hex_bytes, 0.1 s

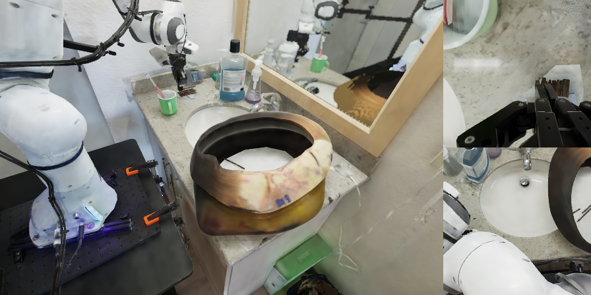R -177 513 935, -2 100 -1, -51 0 86, 4. Camera 565, 2 69 72, 100 -3 0

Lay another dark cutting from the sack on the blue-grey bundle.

800808823800800800FEC
